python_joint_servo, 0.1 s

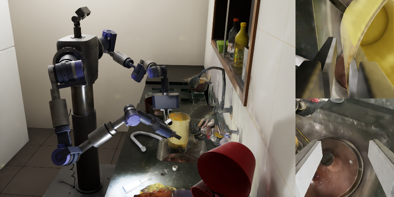R joints 99 -61 -75 -111 44 70 -10, 558 -355 124, 73 37 -58, 46 -89 0, 46. L joints 13 113 -25 -36 -55 94 -159, 498 -96 91, 7 0 -100, 100 -2 7, 9. Camera 557 -1774 842, -10 93 -34, 99 10 0
right.servo_j([1.723, -1.057, -1.316, -1.943, 0.771, 1.225, -0.182])
right.gripper.move(0.046)
left.servo_j([0.235, 1.979, -0.428, -0.632, -0.961, 1.632, -2.780])
left.gripper.move(0.009)

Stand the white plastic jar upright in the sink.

right.servo_j([1.728, -1.058, -1.318, -1.949, 0.767, 1.233, -0.176])
right.gripper.move(0.045)
left.servo_j([0.234, 1.979, -0.422, -0.630, -0.964, 1.631, -2.782])
left.gripper.move(0.000)
